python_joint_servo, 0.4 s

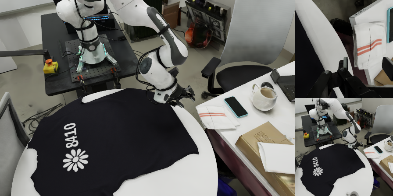R joints 16 38 15 -109 69 159 -22, 584 377 77, 14 60 -78, 20 76 62, 61. Camera 1165 -41 883, -63 22 -74, 34 94 -1
arm.servo_j([0.280, 0.669, 0.255, -1.896, 1.201, 2.774, -0.393])
arm.gripper.move(0.061)

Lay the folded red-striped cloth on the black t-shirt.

arm.servo_j([0.289, 0.844, 0.291, -1.729, 1.232, 2.833, -0.432])
